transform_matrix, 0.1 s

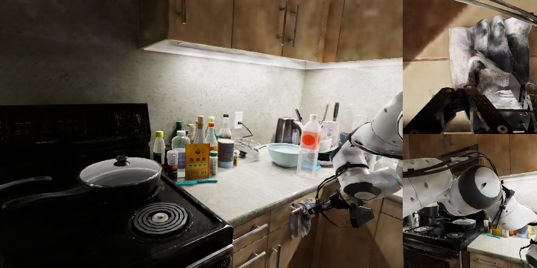R 619 -500 -94, 70 -8 -71, 12 99 0, 48. Camera 275 438 409, 75 -63 -20, -63 -77 3
matrix: -0.708 0.124 0.695 0.619 0.091 0.992 -0.084 -0.500 -0.700 0.003 -0.714 -0.094; gripper: 0.048

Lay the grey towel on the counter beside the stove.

matrix: -0.709 0.120 0.695 0.618 0.086 0.993 -0.084 -0.498 -0.700 0.000 -0.715 -0.057; gripper: 0.007
